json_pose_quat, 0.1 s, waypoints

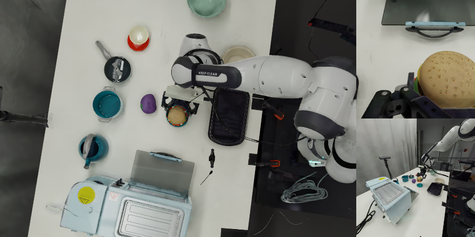R 587 -32 112, 8 77 -63, 100 -9 2, 74. Camera 585 52 1378, 0 -6 -100, -99 -13 1
{"arm": {"position": [0.587, -0.032, 0.112], "rotation": [0.284, -0.663, -0.614, -0.320], "gripper": 0.074}}

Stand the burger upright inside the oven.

{"arm": {"position": [0.589, -0.030, 0.111], "rotation": [0.284, -0.664, -0.614, -0.318], "gripper": 0.034}}
